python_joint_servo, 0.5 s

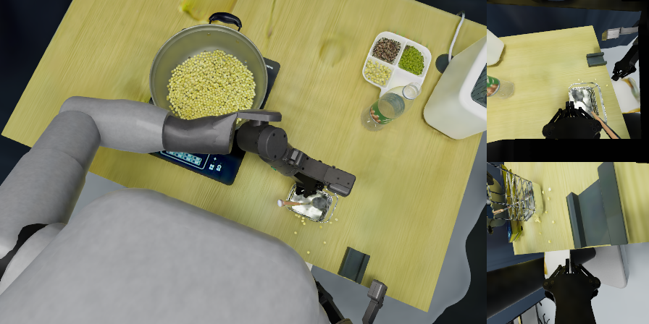R joints -4 74 -99 -99 106 -34 29, 48 -224 -24, 47 60 -64, -14 -67 -73, 3. L joints -40 21 76 -104 -22 50 -29, 260 -151 95, -4 -64 -77, -100 7 -1, 2. Camera 133 -8 887, 14 6 -99, 37 -93 0
right.servo_j([-0.073, 1.293, -1.735, -1.735, 1.858, -0.600, 0.498])
right.gripper.move(0.003)
left.servo_j([-0.704, 0.370, 1.326, -1.807, -0.391, 0.871, -0.512])
left.gripper.move(0.002)

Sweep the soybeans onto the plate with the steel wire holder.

right.gripper.move(0.000)
left.servo_j([-0.612, 0.399, 1.347, -1.942, -0.378, 0.939, -0.422])
left.gripper.move(0.000)
